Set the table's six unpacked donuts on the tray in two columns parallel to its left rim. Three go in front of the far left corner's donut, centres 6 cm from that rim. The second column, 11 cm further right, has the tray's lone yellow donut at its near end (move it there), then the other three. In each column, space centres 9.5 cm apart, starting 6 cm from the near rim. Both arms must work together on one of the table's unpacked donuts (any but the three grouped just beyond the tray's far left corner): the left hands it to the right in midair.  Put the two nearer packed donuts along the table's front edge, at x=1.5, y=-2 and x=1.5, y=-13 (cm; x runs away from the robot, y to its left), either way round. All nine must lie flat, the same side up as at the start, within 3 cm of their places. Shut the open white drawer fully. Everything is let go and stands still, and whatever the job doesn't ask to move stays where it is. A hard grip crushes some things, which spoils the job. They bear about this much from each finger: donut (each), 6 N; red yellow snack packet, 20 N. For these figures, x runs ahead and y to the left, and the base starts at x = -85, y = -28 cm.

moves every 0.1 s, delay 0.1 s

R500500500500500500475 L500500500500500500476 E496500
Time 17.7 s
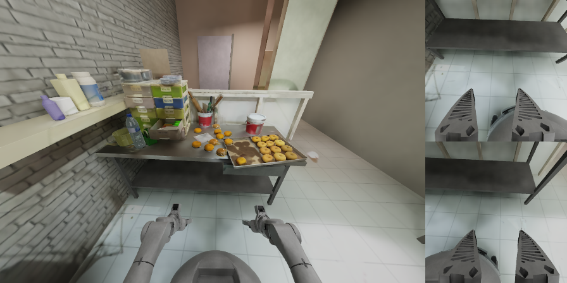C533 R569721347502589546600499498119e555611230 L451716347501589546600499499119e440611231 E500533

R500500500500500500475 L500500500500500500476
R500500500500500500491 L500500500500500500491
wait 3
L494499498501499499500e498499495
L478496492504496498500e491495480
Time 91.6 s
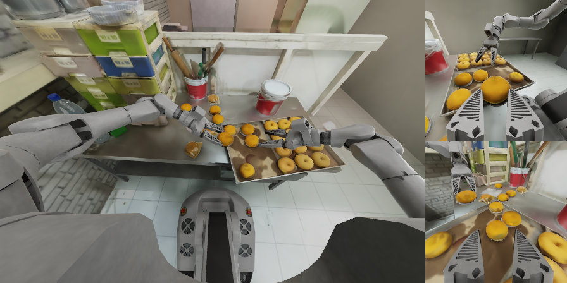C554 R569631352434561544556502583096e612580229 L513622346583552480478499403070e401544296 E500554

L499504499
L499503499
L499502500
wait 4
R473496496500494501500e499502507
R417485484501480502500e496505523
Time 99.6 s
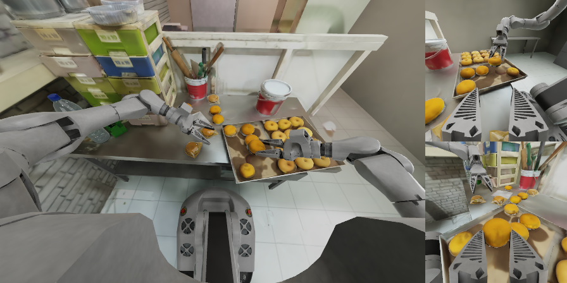C554 R559630336430559541552502585071e608580214 L497620349583553480477499403092e397541294 E500554

R522554494499504500500e491505493
R512530495e495502495
R502508498
R499503499
R499503498
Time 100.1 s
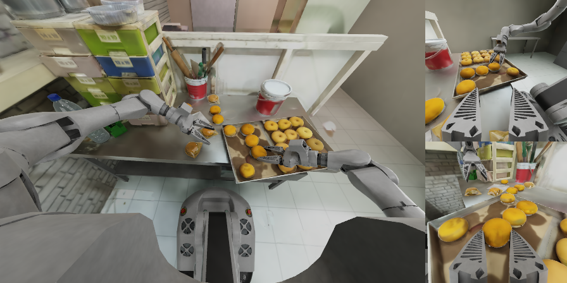C554 R565643335432559544556502583071e606581213 L497620349583553480477499403092e397541294 E500554

R499503498
R499502498
R499502499
hold
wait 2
R500500500500500500519
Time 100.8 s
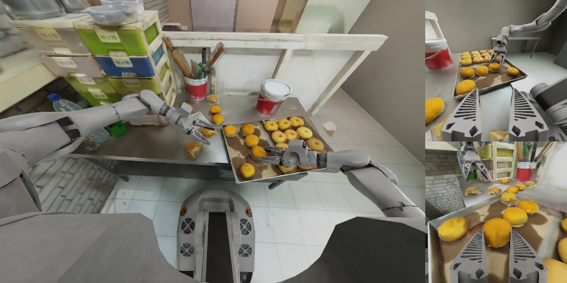C554 R565644335432559544556502583071e606581213 L497620349583553480477499403092e397541294 E500554

R500500500500500500519
R500500500500500500510
hold
hold
hold
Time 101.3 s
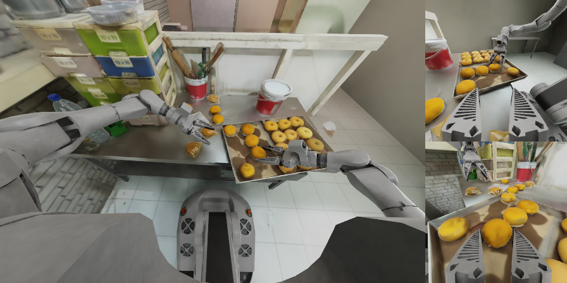C554 R565644335432559544556502583089e606581212 L497620349583553480477499403092e397541294 E500554

R501487501e503497497
R500463500e509491495
R498456498e510489495
R495479495e506493496
R497495496
hold
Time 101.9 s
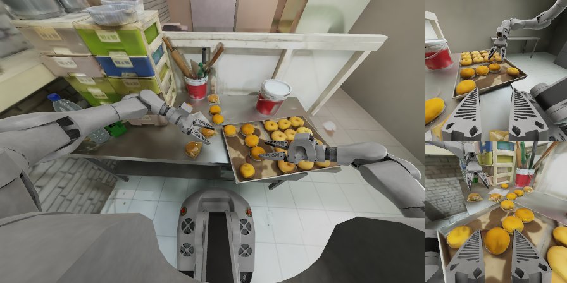C554 R564632335432559544555502583089e608578211 L497620349583553480477499403092e397541294 E500554

R500498500
R501498501
R501498501
hold
hold
R498500497e501498496
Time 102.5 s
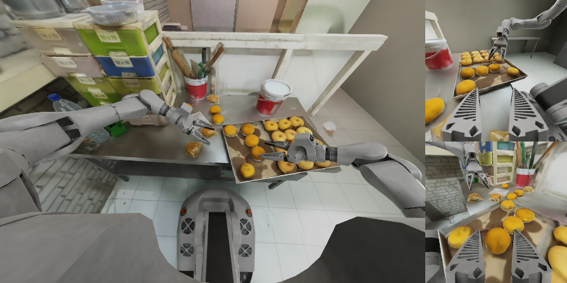C554 R564632335432559544555502583089e609578210 L497620349583553480477499403092e397541294 E500554

R491501488500500499500e501493486
R480502476e502485473
R471503464500500498500e503477464
R465501457e503471460
R460496453e503468462
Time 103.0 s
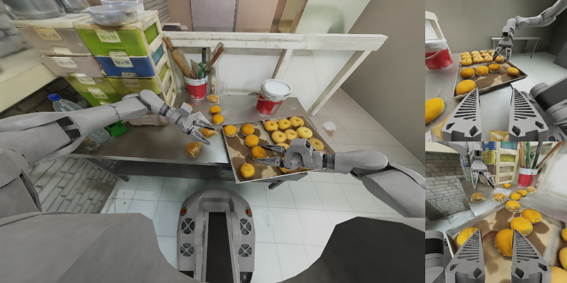C554 R556632326434560546557500582089e609571201 L497620349583553480477499403092e397541294 E500554

R461493456498498501500e503468468
R467492464e503472476
R479494477e502481485
R490498488e501491493
R497500496
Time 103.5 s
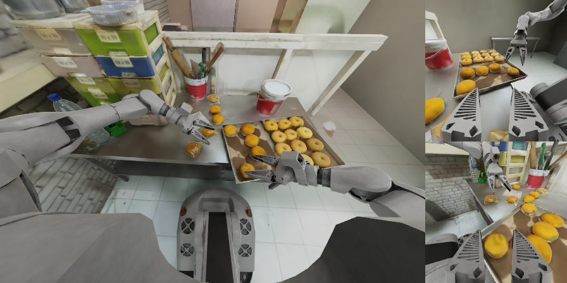C554 R542628310433560544556501583089e610560188 L497620349583553480477499403092e397541294 E500554

hold
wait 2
R500509502e499503502
R501531504500501501500e498510506
R502549504e498515511
R503542503501499499500e499512510
